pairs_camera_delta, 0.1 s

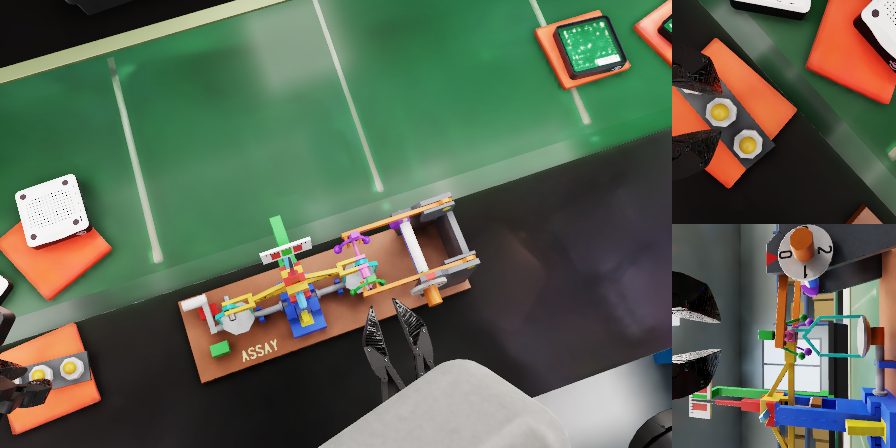R 65 115 946, -33 -93 14, -94 32 -9, 27. L -458 233 1073, 12 7 99, 90 42 -13, 35. Camera 1142, 0 -29 -96

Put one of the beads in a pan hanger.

R: position x=+0 y=+0 z=+0 rotation rx=+0.0 ry=-0.1 rz=+0.1 grip=+1 | L: position x=+0 y=+0 z=+3 rotation rx=+0.1 ry=+0.1 rz=+0.0 grip=+1
